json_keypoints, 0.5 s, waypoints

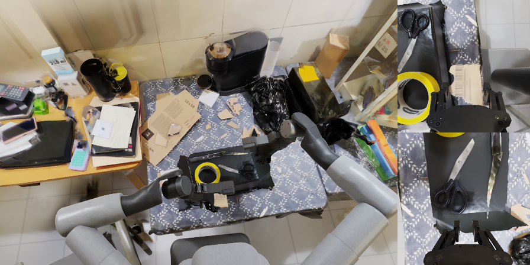R 451 -216 184, -1 33 -94, 100 6 0, 22. L 293 -23 205, -1 -52 -86, -100 3 -1, 61. Camera 79 48 1250, 44 -2 -90, -9 -100 -2
{"right": {"points": [453.0, -256.0, 297.2, 430.4, -217.5, 183.9, 472.1, -215.1, 184.0]}, "left": {"points": [293.5, 39.4, 307.2, 252.2, -21.2, 203.9, 333.5, -24.1, 205.1]}}

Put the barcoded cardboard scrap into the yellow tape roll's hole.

{"right": {"points": [457.0, -380.6, 306.9, 439.4, -334.4, 195.5, 481.5, -337.4, 195.6]}, "left": {"points": [412.6, 43.2, 341.3, 368.9, 28.5, 223.5, 448.1, 14.9, 223.2]}}
